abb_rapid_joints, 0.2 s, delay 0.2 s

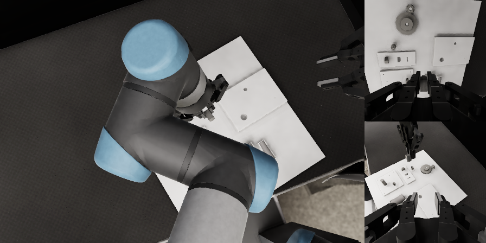R joints -225 -103 116 -83 -52 -119, 427 -266 283, 25 63 -74, 93 -37 0, 30. L joints -221 -81 107 -122 -106 -55, 454 -51 186, -11 -26 -96, 25 -94 23, 11. Camera 317 44 833, 19 -7 -98, -32 -95 0
T_ROB_R: MoveAbsJ [-224.5,-103.2,115.8,-83.1,-51.8,-119.3], vmax, fine, tool0;
T_ROB_R: g_MoveTo 29.7;
T_ROB_L: MoveAbsJ [-220.5,-80.5,107.1,-121.5,-106.0,-54.7], vmax, fine, tool0;
T_ROB_L: g_MoveTo 11.3;

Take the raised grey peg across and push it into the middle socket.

T_ROB_R: g_MoveTo 29.9;
T_ROB_L: MoveAbsJ [-218.8,-74.2,121.5,-141.7,-106.0,-53.0], vmax, fine, tool0;
T_ROB_L: g_MoveTo 0.1;
